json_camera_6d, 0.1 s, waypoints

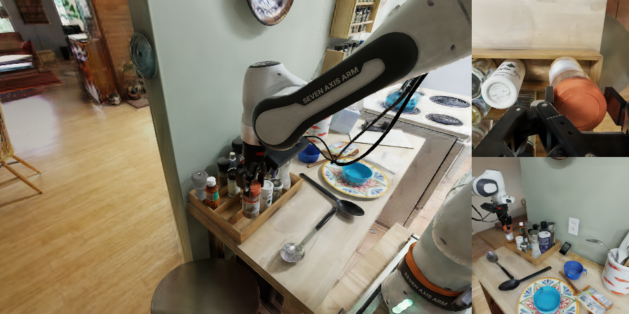R 52 91 677, -2 83 55, -69 39 -61, 56. Camera 644, 0 -82 -57
{"arm": {"position": [0.052, 0.091, 0.677], "rotation": [0.721, 0.394, -0.570, -0.693, 0.389, -0.608], "gripper": 0.056}}

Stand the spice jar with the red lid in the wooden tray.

{"arm": {"position": [0.042, 0.086, 0.686], "rotation": [0.704, 0.400, -0.586, -0.710, 0.405, -0.577], "gripper": 0.016}}
